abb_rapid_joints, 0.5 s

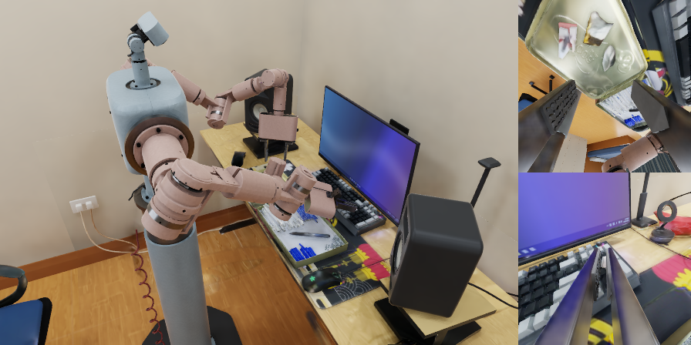R joints -35 104 -1 -51 -13 86 111, 634 -159 88, 88 -33 -34, -39 -91 -13, 6. L joints -140 -97 131 -78 -47 114 -112, 466 152 153, -15 -22 -96, 82 -57 1, 68. Camera -72 -994 953, 31 76 -56, 93 -38 0
T_ROB_R: MoveAbsJ [-35.5,104.5,-0.6,-51.4,-13.4,85.9,111.5], vmax, fine, tool0;
T_ROB_R: g_MoveTo 5.8;
T_ROB_L: MoveAbsJ [-140.0,-96.7,131.4,-78.3,-46.9,113.8,-111.8], vmax, fine, tool0;
T_ROB_L: g_MoveTo 68.2;

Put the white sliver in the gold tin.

T_ROB_R: MoveAbsJ [-35.4,104.0,-2.7,-54.0,-14.4,83.0,111.2], vmax, fine, tool0;
T_ROB_R: g_MoveTo 3.4;
